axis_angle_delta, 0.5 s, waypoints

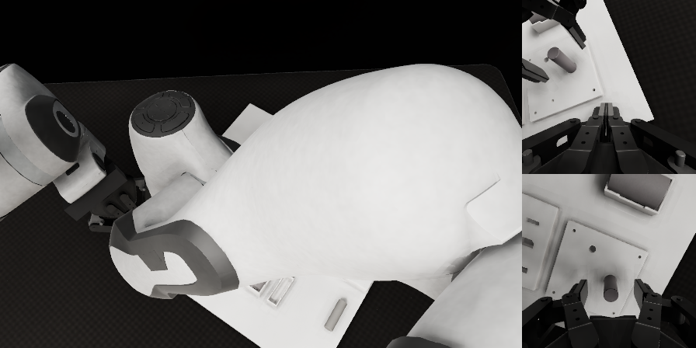R 457 103 50, 0 0 -100, -97 22 0, 54. L 481 194 30, -28 -47 -84, -58 78 -24, 1. Camera 156 5 771, 50 -1 -87, -2 -100 0

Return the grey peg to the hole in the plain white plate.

right position: 0.1 0.0 -0.1; rotation: 0.15 -0.32 0.93 0.1; gripper: 5.4
left position: 0.2 0.0 -1.0; rotation: -0.23 -0.75 -0.62 0.4; gripper: 0.0
